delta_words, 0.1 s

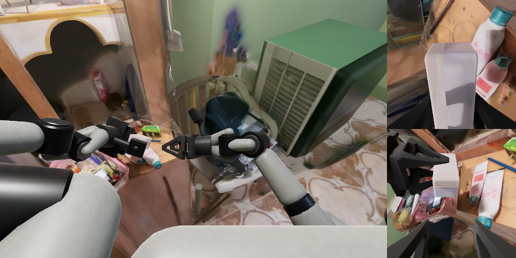R -76 455 363, -94 28 18, 33 71 62, 49. L -199 456 399, 30 75 58, -33 66 -68, 37. Base. Camera 578, -1 72 69, 100 1 0

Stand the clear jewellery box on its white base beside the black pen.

R left 5 down 1 away 1 open 1 L right 6 down 1 tipaway 2 cw 1 close 11 B500500500
